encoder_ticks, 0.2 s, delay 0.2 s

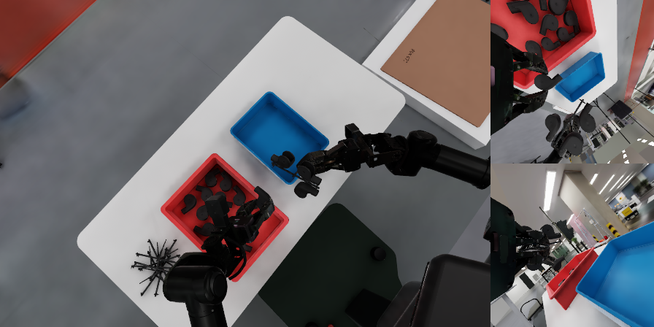R joints 15 -43 4 -110 -171 30 -23, 422 -131 227, 59 80 -8, -56 33 -76, 3. L joints -48 36 -40 -95 85 74 -5, 441 10 162, 6 -75 -66, -62 -54 57, 44. Camera 401 112 1098, 16 -16 -97, -75 -66 -2
2217,1556,2091,800,100,2395,1790,3,1503,2459,1592,972,3010,2892,1991,44

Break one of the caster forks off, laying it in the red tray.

2216,1556,2091,800,100,2395,1790,0,1263,2480,1366,947,2845,2979,1873,32
